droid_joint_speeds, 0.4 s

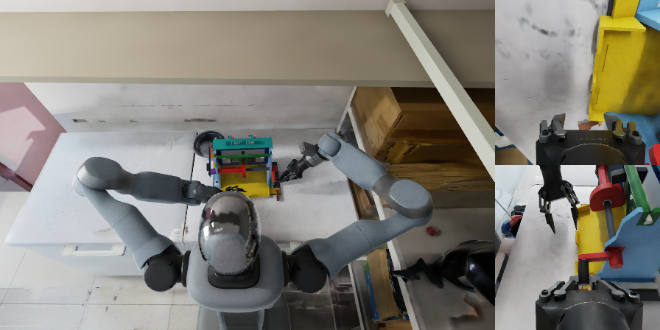R joints -106 -33 66 97 61 -7 -62, 437 -189 157, -3 57 -82, 100 5 0, 18. L joints 116 50 -61 -126 111 0 2, 381 -22 71, 26 -70 -67, 95 5 31, 65. Camera -174 -43 1177, 56 1 -83, 1 -100 -1

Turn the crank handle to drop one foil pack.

[0.11, -0.02, 0.04, -0.05, 0.05, -0.07, -0.14, 1.00, 0.00, 0.00, 0.00, 0.00, 0.00, 0.00, 0.00, 0.37]
